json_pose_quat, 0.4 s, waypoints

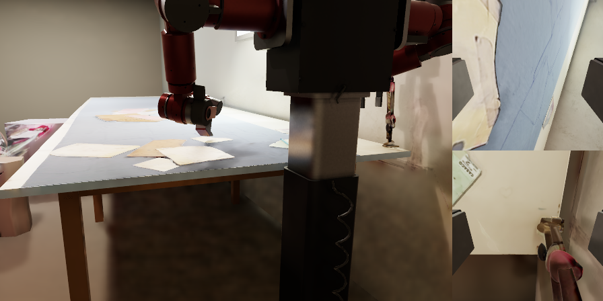R 298 -434 169, -3 -3 -100, 3 -100 3, 78. L 634 151 67, 75 -45 -48, 41 -25 88, 78. Camera -811 572 273, 92 -32 -21, -32 -95 0
{"right": {"position": [0.298, -0.434, 0.169], "rotation": [0.017, 1.000, 0.017, -0.013], "gripper": 0.078}, "left": {"position": [0.634, 0.151, 0.067], "rotation": [0.444, 0.749, 0.421, 0.253], "gripper": 0.078}}

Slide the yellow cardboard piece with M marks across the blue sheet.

{"left": {"position": [0.634, 0.151, 0.063]}}
